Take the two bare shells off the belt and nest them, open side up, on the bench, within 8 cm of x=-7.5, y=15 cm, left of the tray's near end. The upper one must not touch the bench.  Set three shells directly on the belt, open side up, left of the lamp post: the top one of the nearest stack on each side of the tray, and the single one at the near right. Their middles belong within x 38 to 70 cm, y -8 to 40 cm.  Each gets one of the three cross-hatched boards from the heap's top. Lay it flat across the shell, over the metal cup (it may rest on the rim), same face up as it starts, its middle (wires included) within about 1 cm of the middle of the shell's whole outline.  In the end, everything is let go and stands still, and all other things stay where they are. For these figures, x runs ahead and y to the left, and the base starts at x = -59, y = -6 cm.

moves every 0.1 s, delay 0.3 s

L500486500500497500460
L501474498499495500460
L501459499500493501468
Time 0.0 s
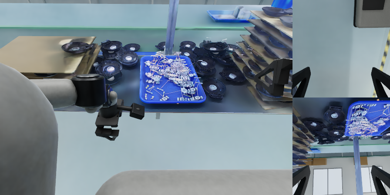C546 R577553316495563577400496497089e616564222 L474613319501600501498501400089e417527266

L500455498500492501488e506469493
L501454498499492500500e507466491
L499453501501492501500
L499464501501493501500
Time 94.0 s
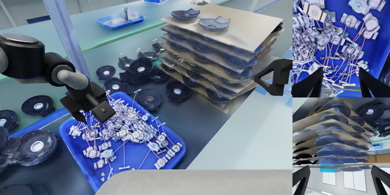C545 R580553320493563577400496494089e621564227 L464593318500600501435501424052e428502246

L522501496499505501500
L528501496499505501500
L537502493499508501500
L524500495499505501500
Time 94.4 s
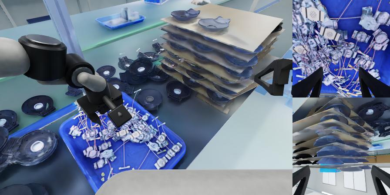C545 R574552317496563577400496498089e612564222 L469593317501600501427501432052e420502252

L520503496499505501500
L522505496499505501500
L525506496499506500500
L521505497500505500500
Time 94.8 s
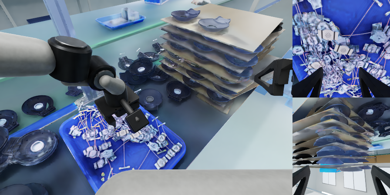C545 R574552317496563577400496498089e612564222 L480594315500600501421501439052e422502259

L512504498
L507506499
L503508501e506498508
L502509500e506498507
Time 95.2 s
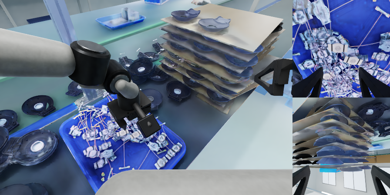C545 R574552317496563577400496498089e612564222 L488596313500600499417499445052e424502266

L500508500
L500505502
L498506501
L499506501
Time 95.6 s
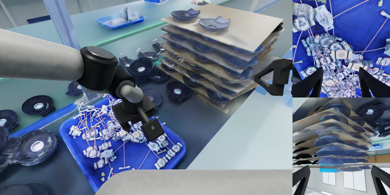C545 R574552317496563577400496498089e612564222 L490599313500600500416500445052e425503268

L499507500
L499506500
L498504500
L498502501
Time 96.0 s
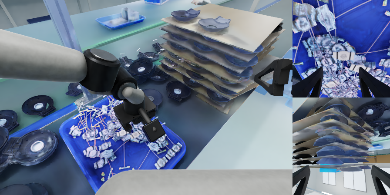C545 R574552317496563577400496498089e612564222 L491600314500600500416500445052e426503270

L498502501
L498502501
L498501500
hold
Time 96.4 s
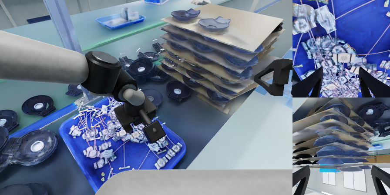C545 R574552317496563577400496498089e612564222 L491601314500600500416500445052e426504271

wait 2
L498507499500502500500
L497513498500503500500
L497515496499503500500
L500509496499503500500
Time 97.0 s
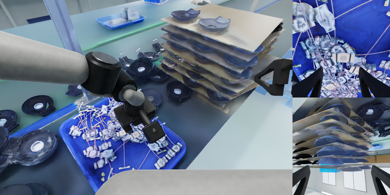C545 R574552317496563577400496498089e612564222 L490602314500600501417500445052e426504271

L501507497
L502507498
L501508498
L501506499
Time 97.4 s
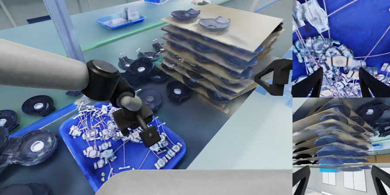C545 R574552317496563577400496498089e612564222 L489606314499600501416499446052e426505272

L501505498
L501505498
L501504499
L501504499
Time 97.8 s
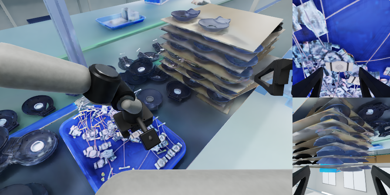C545 R574552317496563577400496498089e612564222 L489609313499600500415499448052e426506274

L501503500
L500503499500500500495
L500503499500500500495
L499503498499500500490
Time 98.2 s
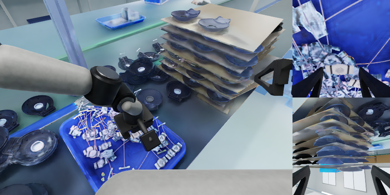C545 R574552317496563577400496498089e612564222 L489610313499600501415500448052e427507274

L499502497499500500490
L499502497499500500490
L499502497499500500490
L499502497499500500495
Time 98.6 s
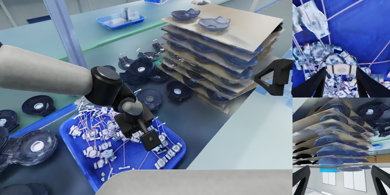C545 R574552317496563577400496498089e612564222 L490610314500600501415500448042e427507275

L499502497499500500495
L499502497499500500495
L499502497499500500505
L500502497
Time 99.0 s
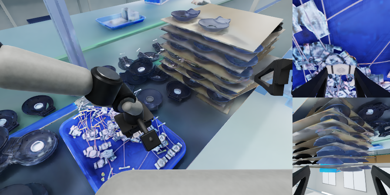C545 R574552317496563577400496498089e612564222 L490610314500600501415500448038e426507274

L500502497
L499502497
L499502497
L499502497
L499502497
L500502497
L500502497
L499502497
L499502497
L499502497
L499492499
L499482501
L500468502
L502459504
L502462503
L501468502
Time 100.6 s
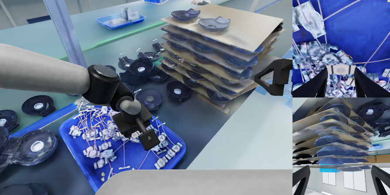C545 R574552317496563577400496498089e612564222 L488608313500600499415499447038e426506272

L502481501
L502490502
L501495500
L502496500
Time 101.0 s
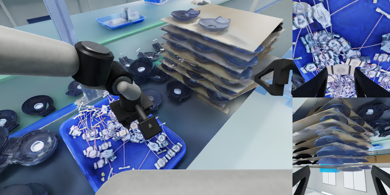C545 R574552317496563577400496498089e612564222 L489595314500600500415500447038e425501266

L502496500
L502496500
L502496500
L501498500
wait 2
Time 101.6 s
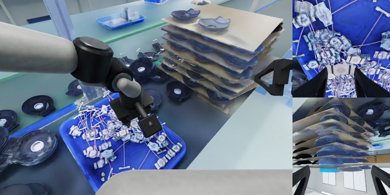C545 R574552317496563577400496498089e612564222 L489594314500600500415500447038e425501265

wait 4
L490493501500496500500
L481487502500492500500
L470489506501488501500
L465496506500487500500
L466500505500487500500
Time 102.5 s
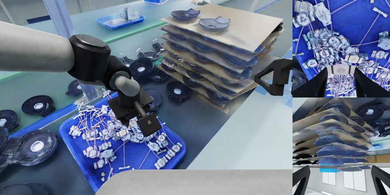C545 R574552317496563577400496498089e612564222 L486591314500600500418500443038e424500262

L464502504500486500500
L464502504500485500500
L465502505500486501500
L465502504499486501500
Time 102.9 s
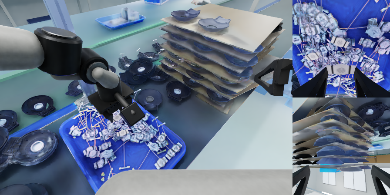C545 R574552317496563577400496498089e612564222 L473590316500600501428501431038e421500253

L463501504499485500500
L464501504500486500500
L465502503500486501500
L463503502499485501500
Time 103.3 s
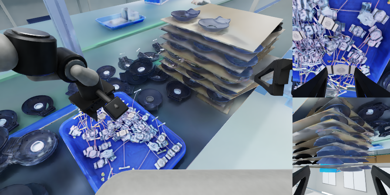C545 R574552317496563577400496498089e612564222 L462589318500600501440501420038e420500247

L464503503499485500500
L464503503499486500500
L464504503499485500500
L465503503499486501500
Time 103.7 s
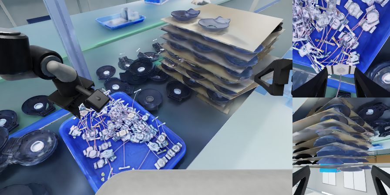C545 R574552317496563577400496498089e612564222 L448589320500600501456501410038e419501242

L466502504500486501500
L464502505500485500500
L465503505500486500500
L465503505500485501500
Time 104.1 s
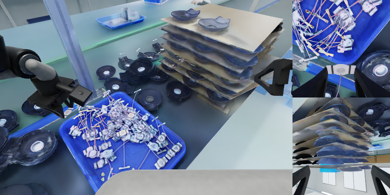C545 R574552317496563577400496498089e612564222 L435589321500600500473500404038e418502240

L465503505500483500500
L472503504500487500500
L472504504500486501500
L469504505500483500500
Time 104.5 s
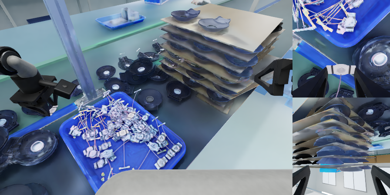C545 R574552317496563577400496498089e612564222 L422589324500600500492500400038e418502240

L462503507500480501500
L465504507500480501500
L467505507500480501500
L465505507500480501500
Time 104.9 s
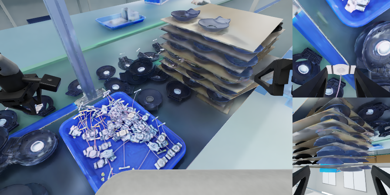C545 R574552317496563577400496498089e612564222 L409590325500600500514500401038e417503242

L464505508500481501500
L465505508500481501500
L466506508500481501500
L468507507500482501500
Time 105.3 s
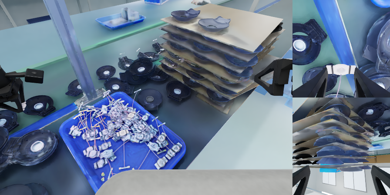C545 R574552317496563577400496498089e612564222 L395590328500600500541500409038e417504247

L479506504500488501500
L483505503499491501500
L483504504500490501500
L483504504500490501500
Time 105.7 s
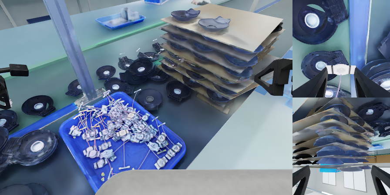C545 R574552317496563577400496498089e612564222 L382591330500600500562500422038e416506254

L487505501499492500500
L490504501499494500500
L492503501499495501500
L493504500499496500500
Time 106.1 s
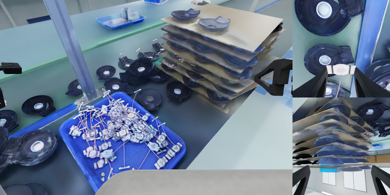C545 R574552317496563577400496498089e612564222 L376591332500600501571501430038e416508258

L494504500499496500500
L494503500499496500500
L496503500499497500500
L495503500499497500500
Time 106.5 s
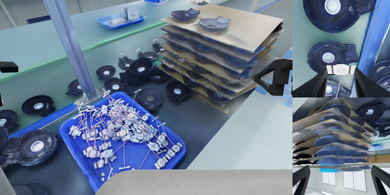C545 R574552317496563577400496498089e612564222 L373591333500600501575501434038e416509260

L495504499499496500500
L497504499
L499503499
L499502499
